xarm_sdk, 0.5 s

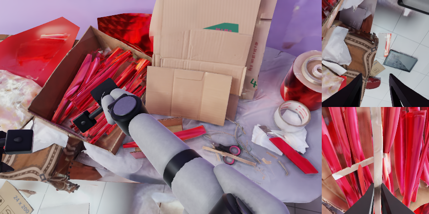R 548 237 90, 40 40 -83, 58 59 56, 9. L 336 396 202, 0 0 -100, -97 -24 0, 35. Camera 260 3 664, 42 13 -90, 8 -99 -10
right.set_servo_cartesian([548.4, 237.5, 89.5, 145.6, 0.5, 135.4])
right.set_gripper_position(84)
left.set_servo_cartesian([336.1, 396.1, 201.8, -179.9, 0.0, -76.0])
left.set_gripper_position(334)

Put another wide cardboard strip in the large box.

right.set_servo_cartesian([549.9, 239.0, 86.1, 145.7, 0.4, 135.8])
right.set_gripper_position(204)
left.set_servo_cartesian([336.1, 396.1, 201.8, -180.0, 0.0, -75.9])
left.set_gripper_position(344)
